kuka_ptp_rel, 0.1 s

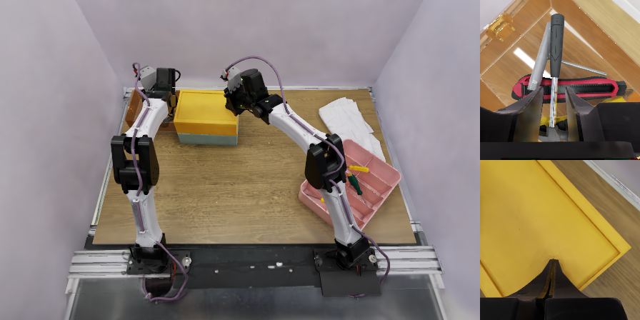R joints 33 136 125 -19 -13 -8, 531 80 164, 59 65 -48, 74 -67 0, 0. L joints -4 121 104 -29 -37 -31, 545 354 144, 60 56 -58, 67 -74 -2, 24. Camera -165 43 961, 50 -1 -87, -1 -100 0

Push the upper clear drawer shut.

R: PTP_REL {A1 0.00, A2 0.28, A3 0.65, A4 -0.57, A5 -0.08, A6 0.14}
L: PTP_REL {A1 -0.42, A2 -1.09, A3 0.91, A4 -2.47, A5 -0.07, A6 -0.43}
L: GRIP(23.6)
